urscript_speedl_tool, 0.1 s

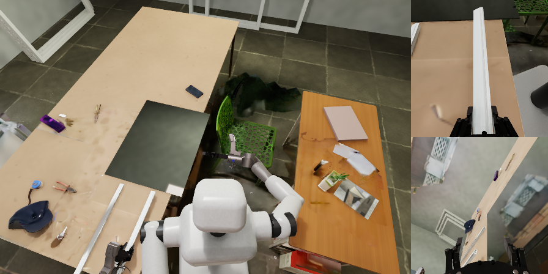R -12 1138 620, -99 -3 16, 5 88 47, 70. L -392 1222 137, 22 64 73, 96 0 -28, 30. Camera 1288, -1 84 54, 100 1 0

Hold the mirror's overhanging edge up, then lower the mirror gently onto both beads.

speedl(in_tool([-0.114, 0.287, 0.081, -0.33, 0.59, 0.99]), a=5) # right
rq_move(0) # right
speedl(in_tool([0.000, 0.000, 0.000, 0.00, 0.00, 0.00]), a=5) # left
rq_move(255) # left
